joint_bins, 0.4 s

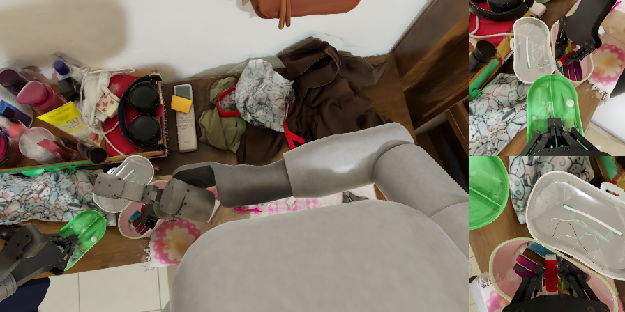R joints 52 -5 -99 -83 85 46 -33, 229 243 47, 10 48 -87, 95 -32 -7, 23. L joints -38 116 103 -113 -47 -25 -25, 175 377 119, 42 -54 -73, -78 -62 1, 1. Camera 118 54 896, 24 -3 -97, -12 -99 0

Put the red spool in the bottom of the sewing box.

135 137 147 100 153 147 101 76 128 128 128 128 128 128 128 0
